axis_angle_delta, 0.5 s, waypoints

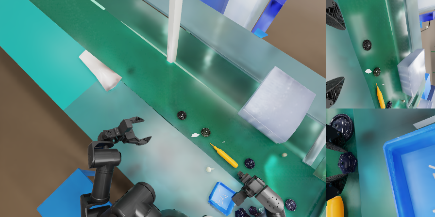R 465 -145 -15, 26 -2 -97, 9 100 0, 44. L 269 440 209, 75 -32 -58, -39 -92 1, 92. Camera 131 210 1206, 26 23 -94, 67 -74 0

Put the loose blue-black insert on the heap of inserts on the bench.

right position: 0.0 0.0 1.7; rotation: 0.62 0.35 0.70 0.1; gripper: 2.8
